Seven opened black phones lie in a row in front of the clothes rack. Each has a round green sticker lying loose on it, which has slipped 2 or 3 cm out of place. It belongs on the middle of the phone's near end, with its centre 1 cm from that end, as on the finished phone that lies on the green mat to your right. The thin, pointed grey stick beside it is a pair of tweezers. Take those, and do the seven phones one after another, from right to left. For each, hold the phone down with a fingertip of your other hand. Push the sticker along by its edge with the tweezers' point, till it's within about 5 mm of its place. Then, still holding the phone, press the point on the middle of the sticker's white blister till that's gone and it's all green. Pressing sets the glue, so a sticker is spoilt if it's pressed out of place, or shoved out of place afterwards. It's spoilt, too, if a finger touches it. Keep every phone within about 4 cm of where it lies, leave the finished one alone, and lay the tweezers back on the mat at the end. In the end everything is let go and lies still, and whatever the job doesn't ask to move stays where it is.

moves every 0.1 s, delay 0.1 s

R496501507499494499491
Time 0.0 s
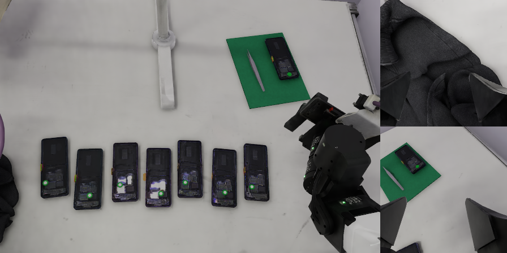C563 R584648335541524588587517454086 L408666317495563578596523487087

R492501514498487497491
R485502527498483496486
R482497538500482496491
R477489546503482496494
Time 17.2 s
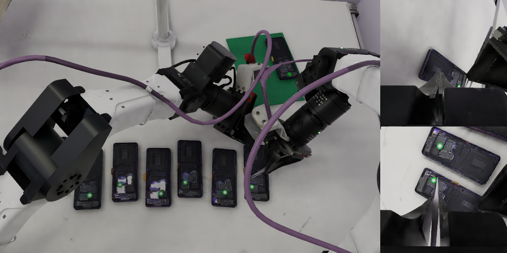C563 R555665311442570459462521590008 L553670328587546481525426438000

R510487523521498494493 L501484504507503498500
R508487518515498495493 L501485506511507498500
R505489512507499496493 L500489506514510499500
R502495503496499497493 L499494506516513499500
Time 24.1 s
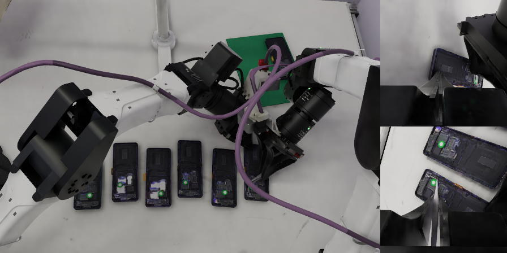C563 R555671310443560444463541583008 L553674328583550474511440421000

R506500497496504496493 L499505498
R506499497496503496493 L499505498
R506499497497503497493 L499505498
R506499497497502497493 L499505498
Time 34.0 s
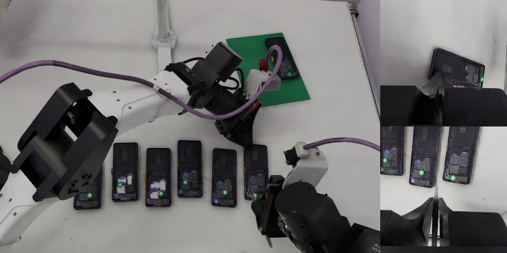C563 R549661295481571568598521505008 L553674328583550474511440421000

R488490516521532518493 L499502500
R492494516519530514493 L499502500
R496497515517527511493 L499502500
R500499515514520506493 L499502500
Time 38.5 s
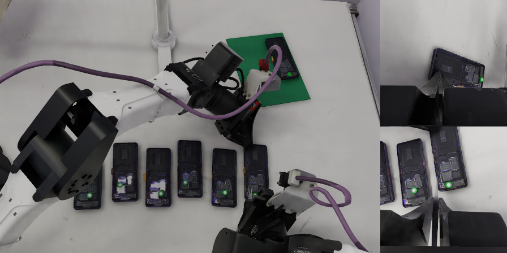C563 R549667297510555583596517477008 L553674328583550474511440421000

L499502500
R498499500 L499502500
R498499500 L499502500
R498502499 L499502500
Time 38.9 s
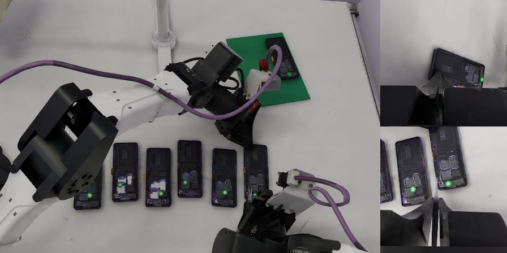C563 R549668296510556582596517477008 L553674328583550474511440421000

R499504498499501501493 L499502500
R499505498 L499502500
R501506499499502499493 L499502500
R502507499499502498493 L499502500
R502507499499501497493 L499502500
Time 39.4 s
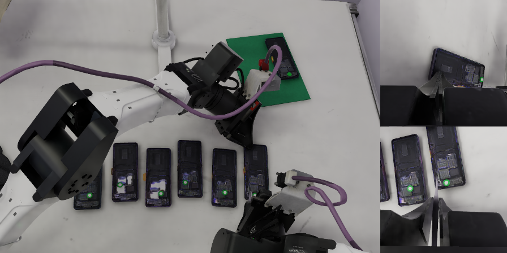C563 R549669296512557582596514477008 L553674328583550474511440421000

R502506499499501497493 L499502500
R500503499 L499502500
L499502500
L499502500
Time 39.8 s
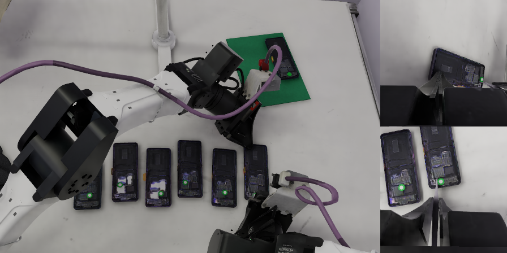C563 R551672296515557580597507476008 L553674328583550474511440421000

L499502500
L499502500
L499502500
L499502500
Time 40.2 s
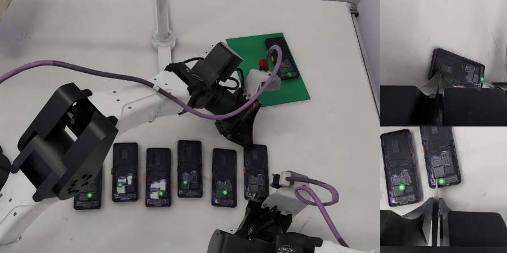C563 R550672296515557580597508476008 L553674328583550474511440421000

L499502500
L499502500
L499502500
L499502500
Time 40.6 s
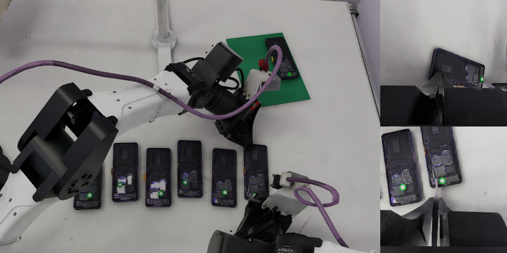C563 R550672295515557580596509475008 L553674328583550474511440421000

L499502500
L499502500
R500500500 L499502500
R501501500 L499502500
L499502500
L499502500
L499502500
L499502500
L499502500
L499502500
L499502500
L499502500
L499502500
L499502500
L499502500
L499502500
L499502500
L499502500
L499502500
L499502500
L499502500
L499502500
L499502500
L499502500
L499502500
L499502500
L499502500
L499502500
L499502500
L499502500
L499502500
L499502500
L499502500
L499502500
R501500500500498497493 L499502500
R502500500499497495493 L499502500
R502500500499496494493 L499502500
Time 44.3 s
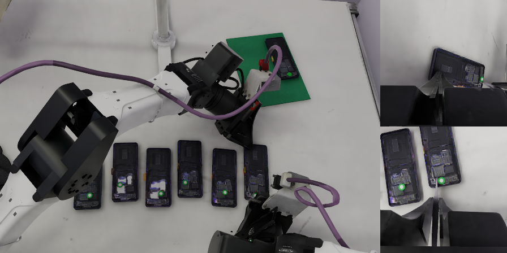C563 R551672295515557581597509476008 L553674328583550474511440421000

R503500500499496494493 L499502500
R502500500499497495493 L499502500
R501500500499498497493 L499502500
L499502500
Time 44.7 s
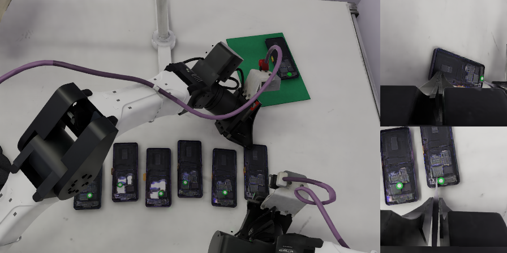C563 R551672295515557581598504479008 L553674328583550474511440421000

L499502500
L499502500
L499502500
L499502500
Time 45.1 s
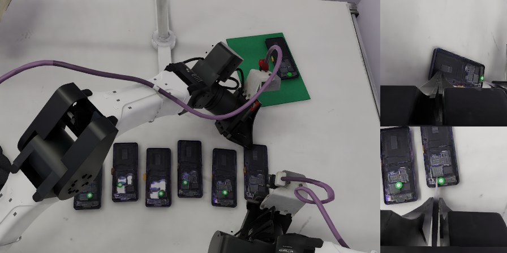C563 R551672295515557581598503480008 L553674328583550474511440421000

L499502500
L499502500
L499502500
L499502500
L499502500
L499502500
R500500500500500500493 L499502500
R501500500 L499502500
L499502500
L499502500
L499502500
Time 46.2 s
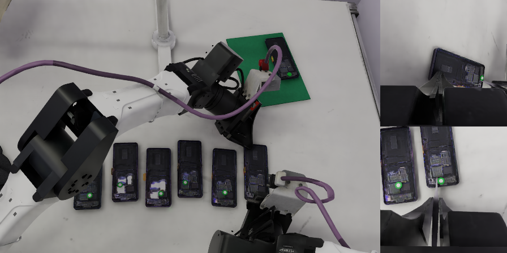C563 R551672295515557581598502480008 L553674328583550474511440421000

L499502500
L499502500
L499502500
L499502500
L499502500
L499502500
L499502500
L499502500
L499502500
L499502500
R497499501501504506493 L499502500
R494498502502507511493 L499502500
R494498502502508512493 L499502500
R492493502503506514493 L499502500
R490489503503504515493 L499502500
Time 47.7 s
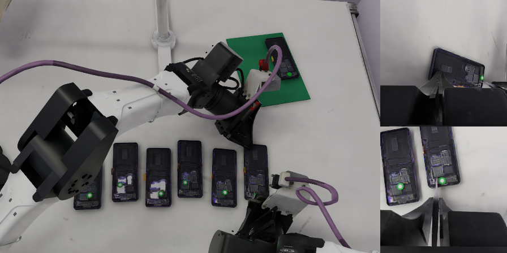C563 R551672295515557581597508477008 L553674328583550474511440421000

R491490503503503512493 L499502500
R494494502502502507493 L499502500
R498499501500502503493 L499502500
L499502500
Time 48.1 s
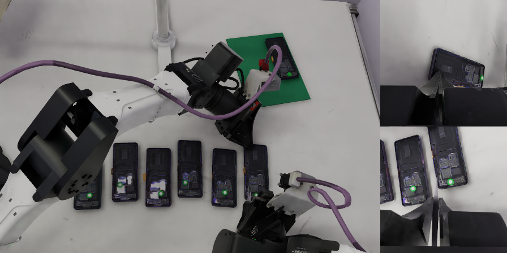C563 R549669296510556582595519476008 L553674328583550474511440421000

L499502500
L499502500
R498500500 L499502500
R498500500 L499502500
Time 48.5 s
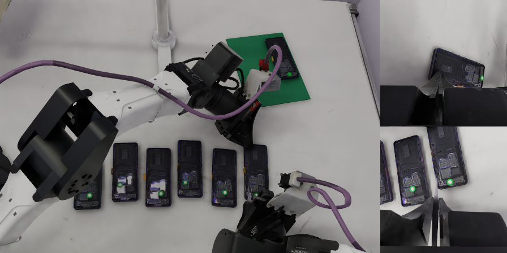C563 R549669296510556582595520475008 L553674328583550474511440421000

L499502500
R498499500 L499502500
R498499500 L499502500
R498498500 L499502500
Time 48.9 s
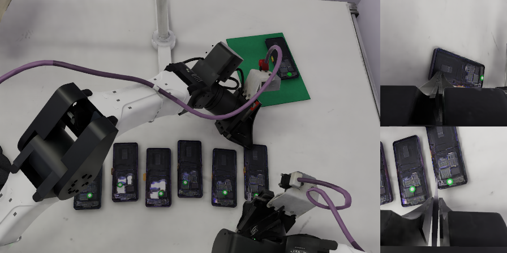C563 R549669296510557582594520474008 L553674328583550474511440421000

R498498500 L499502500
R500499500500495494493 L499502500
R503499499499490487493 L499502501
R505499498498486481493 L499502500
R506499498498483478493 L499502500
R507499498498481476493 L499502500
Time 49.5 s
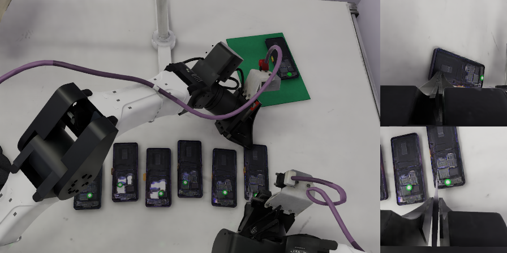C563 R550669296510557582597511480008 L553674328583550474511440421000

R507499498497480474493 L499502500
R505500498498485480493 L499502500
R503499498499490487493 L499502500
R500499499500494493493 L499502500
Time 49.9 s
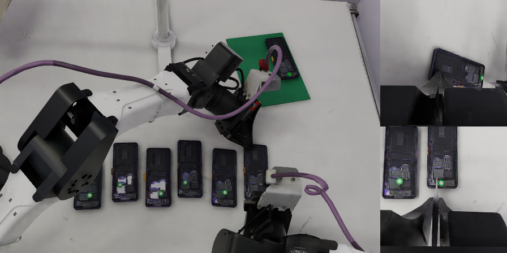C563 R551669295510557582599491494008 L553674328583550474511440421000

R500499499500495496493 L499502500
R500499499500496497493 L499502501
R499499499500497497493 L499502500
R500500499500498498493 L499502500
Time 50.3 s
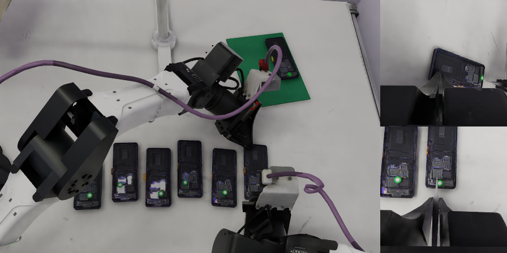C563 R552669295510557582599487496008 L553674328583550474511440421000

L499502500
L499502500
L499502500
L499502500
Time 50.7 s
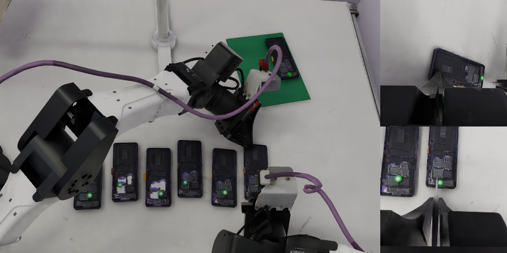C563 R551669295510557582599486498008 L553674328583550474511440421000

L499502500
L499502500
R501501500500500498493 L499502500
R502503500499500497493 L499502500
R502503500499500497493 L499502500
R502503500 L499502500
R502502500500500498493 L499502500
R501502500 L499502500
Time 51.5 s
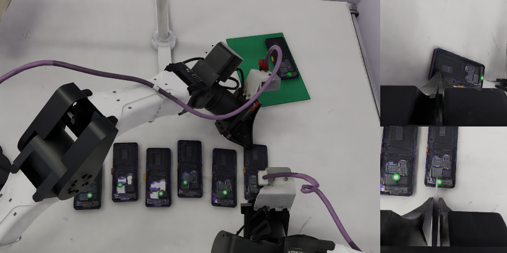C563 R552670295511557581599484499008 L553674328583550474511440421000

R501504498498500499493 L499502501
R500505497497500499493 L499502500
R500504497497500500493 L499502501
R500503497 L499502500
